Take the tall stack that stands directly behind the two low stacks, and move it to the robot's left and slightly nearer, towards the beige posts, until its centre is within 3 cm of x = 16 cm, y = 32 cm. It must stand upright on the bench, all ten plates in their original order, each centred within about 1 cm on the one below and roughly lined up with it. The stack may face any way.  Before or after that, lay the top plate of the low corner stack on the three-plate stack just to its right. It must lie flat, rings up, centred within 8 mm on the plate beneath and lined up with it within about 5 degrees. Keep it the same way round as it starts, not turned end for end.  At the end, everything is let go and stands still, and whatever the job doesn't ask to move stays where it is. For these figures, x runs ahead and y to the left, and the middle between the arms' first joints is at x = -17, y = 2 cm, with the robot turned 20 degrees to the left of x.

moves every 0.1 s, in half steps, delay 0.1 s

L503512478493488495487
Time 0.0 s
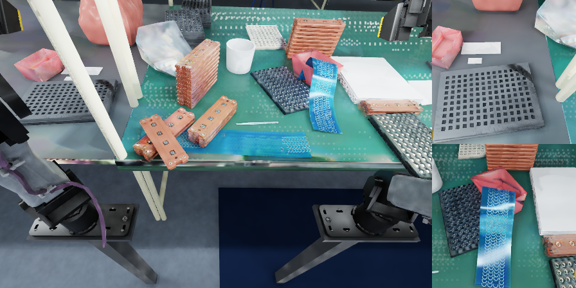C550 R599547366501553585600500498093 L392548366499554584600500501093

L503522456483476488487
L526528423475462487493
L547524395473452489500
L563528369473444491500
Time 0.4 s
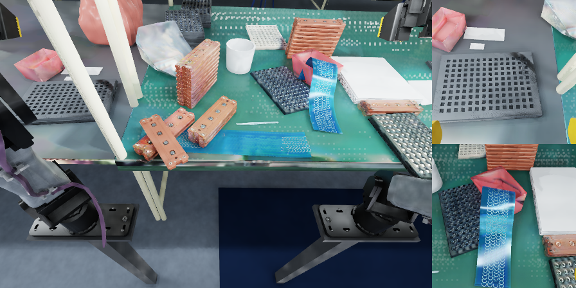C550 R599547366501553585600500498093 L393552361493561579599497511081

L566534357471440490500
L565552351469436488500
L563566351469436488500
L559574350471436488500
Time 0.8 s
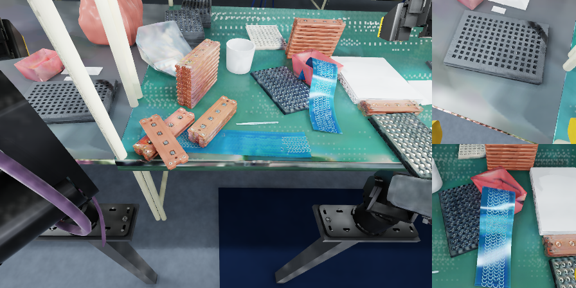C550 R599547366501553585600500498093 L403555340473568568593499538081

L553574349475434491500
L549570363485438492500
L548570375493442491500
L546552421499478496500
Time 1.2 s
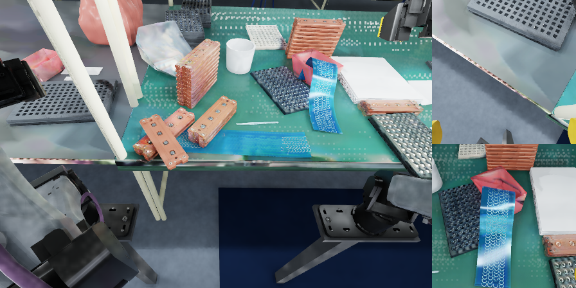C550 R599547366501553585600500498093 L413564320458573554579501561081

L549534464502514500500
L555520499500552500500
L561512514500574500500
L565506512502582500500
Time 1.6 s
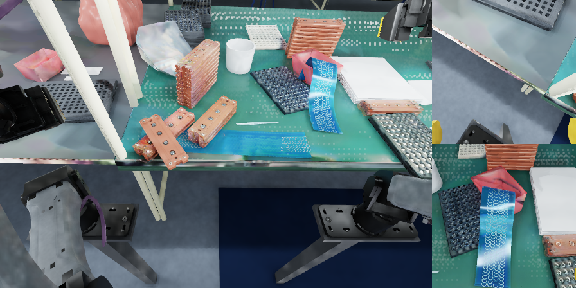C550 R599547366501553585600500498093 L422569316466573559587500549081

L565504508502582502500
L563504498502578502500
L564504492502582502500
L567504482502588500500
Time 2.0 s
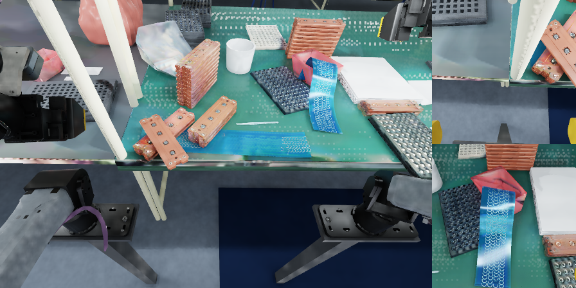C550 R599547366501553585600500498093 L434569318500573568600499501081

L565502476502590500500
L554500468502580500500
L546500467502572502500
L538498472500560504500
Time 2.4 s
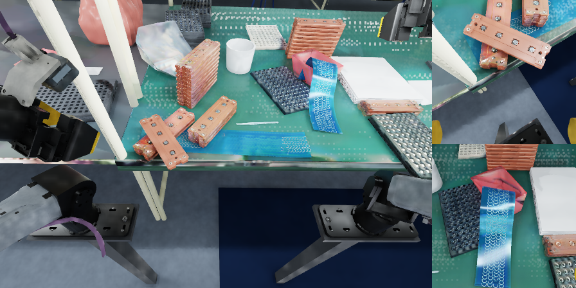C550 R599547366501553585600500498093 L447569314536573558585499447081

L535496476495552505500
L529490494495534507500
L523484509497514506500
L528470536502496502500
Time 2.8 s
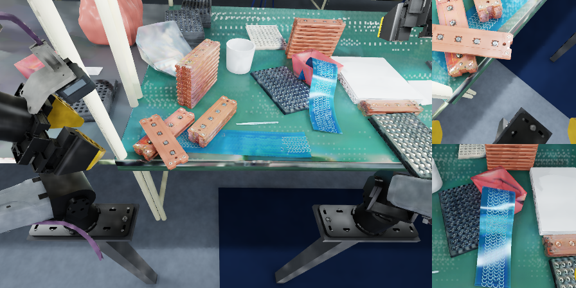C550 R599547366501553585600500498093 L453570310549577542566499425081

L538454553506488497500
L560436584511484493500
L577426606515480492500
L594416639524472485500
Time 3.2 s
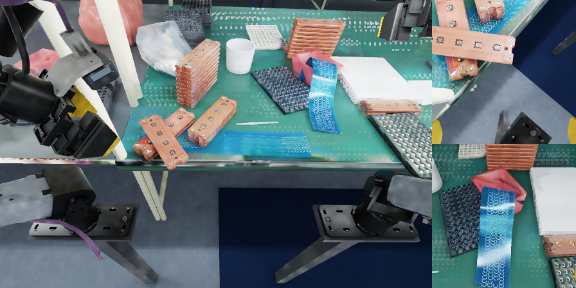C550 R599547366501553585600500498093 L458568316543581540568500427081

L601410660533464480500
L597432657535462476500
L590452648535464474500
L581486627534472472500
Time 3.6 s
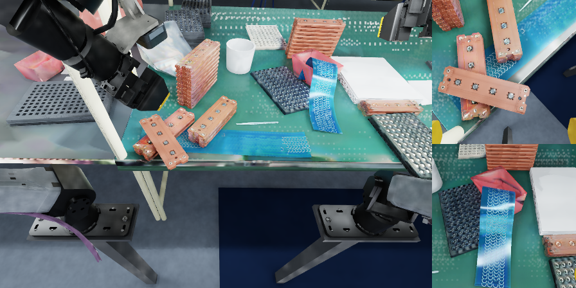C550 R599547366501553585600500498093 L473564336537578549577504436081

L577516612533478474500
L567544593531484474500
L566554585534488472500
L565550577536492468500
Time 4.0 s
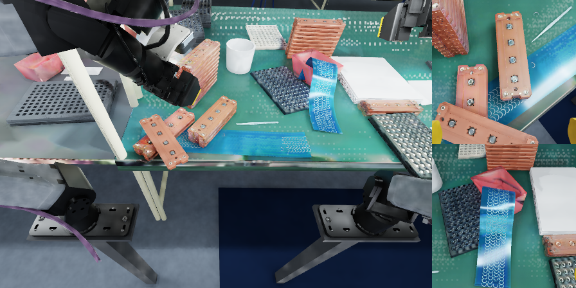C550 R599547366501553585600500498093 L483574350537572558582504443081

L565540575536494466500
L562526570539494465500
L558518566539496465500
L549506557536496466500
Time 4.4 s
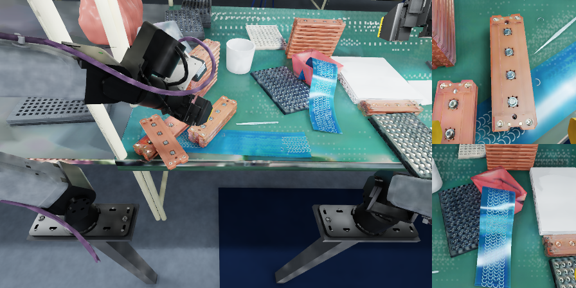C550 R599547366501553585600500498093 L490591357541565564583503444081

L542494552534496470500
L532488538527496477500
L519492527520496484500
L509486521515496490500
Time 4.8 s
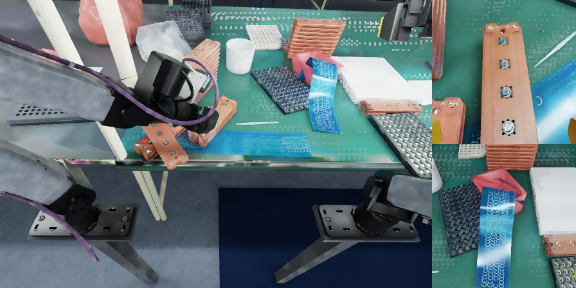C550 R599547366501553585600500498093 L494598361546557569583500444081

L506482517513496492500
L506478517511496493500
L504480515511496495500
L502482512509496495500
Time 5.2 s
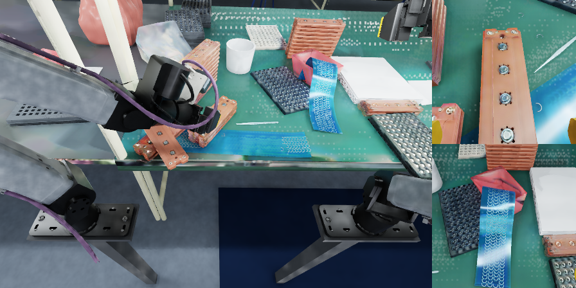C550 R599547366501553585600500498093 L495598362547554570583500444081

L502482512509496495500
L501486510508496497500
L501490508506498499500
L500496504
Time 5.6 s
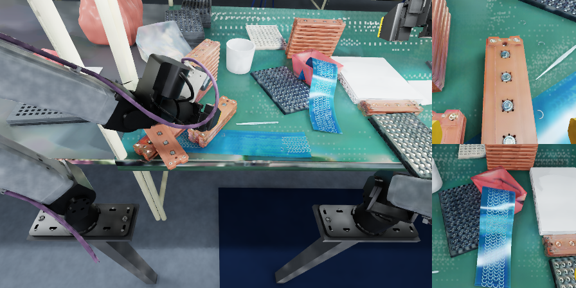C550 R599547366501553585600500498093 L495597363547551572584500446081

hold
hold
hold
hold
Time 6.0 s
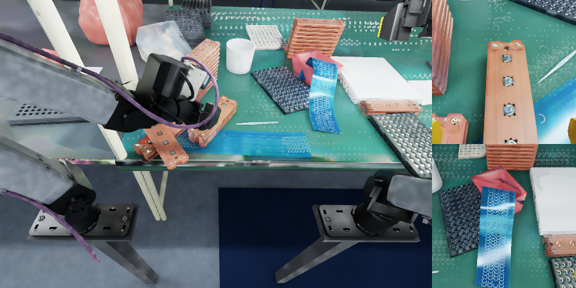C550 R599547366501553585600500498093 L495596364546550573584501446081

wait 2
L496500501496500501500
L491496505495500505500
L485478520495500507500
L482458534495500507500
L480422562498498504500
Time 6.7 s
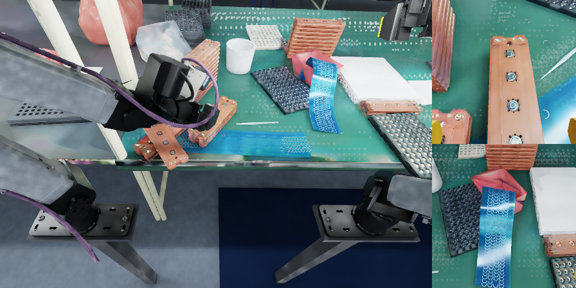C550 R599547366501553585600500498093 L494596365544552573585503447081

L482400576498500500500
L480398592498500498500
L479410602494502497500
L479440606490502499500
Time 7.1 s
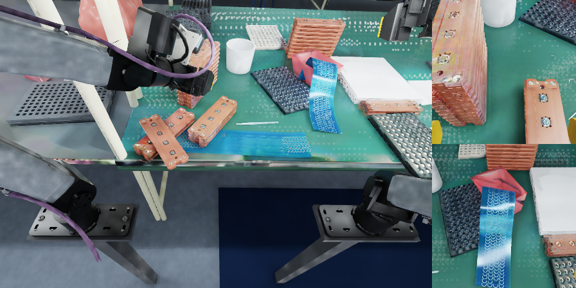C550 R599547366501553585600500498093 L489580381539548578588504453081

L480456608488504499500
L486470593490506497500
L490476583491506495500
L495482558493506495500
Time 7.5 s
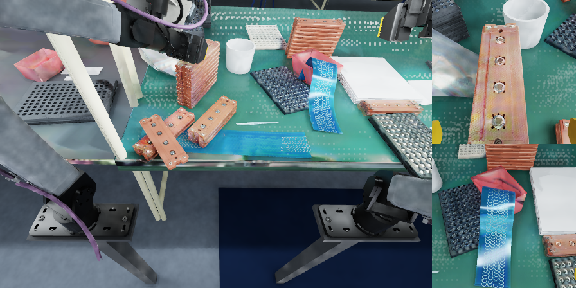C550 R599547366501553585600500498093 L484573400535549579591503458081

L499484542495506495500
L501486520495508495500
L505486509497508496500
L506486501497506496500
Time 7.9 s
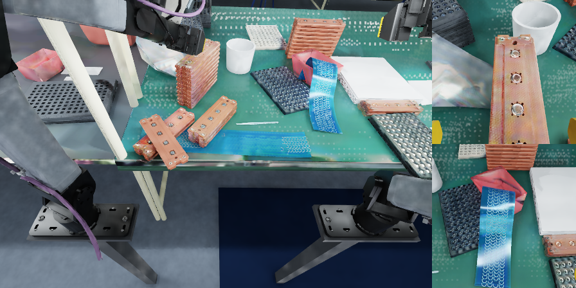C550 R599547366501553585600500498093 L482573407535550579591502458081

L506486501497506496500
L506486501497506496500
L506486501497506496500
L504490500496504498500
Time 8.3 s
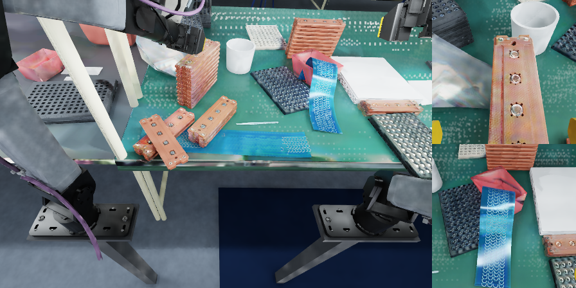C550 R599547366501553585600500498093 L483572407536550578590502457081

L502496500
hold
L500506500
hold
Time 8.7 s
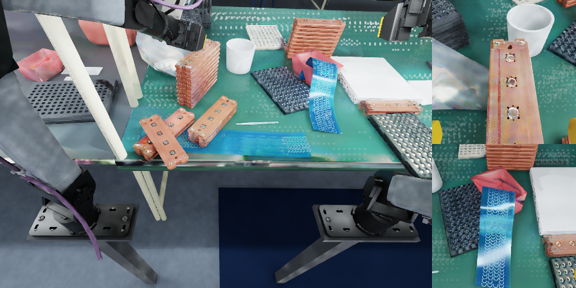C550 R599547366501553585600500498093 L483571407538551577590500456081

hold
L500496502
L500496502
L500496500
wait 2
L502500502504500497500
L503502506508498497500
L508522503509498495508
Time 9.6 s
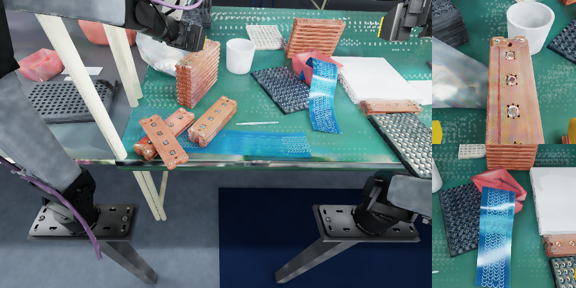C550 R599547366501553585600500498093 L483572407538551577590500456081

L512544500509496495508
L511570493504496499505
L511576493
L511564495
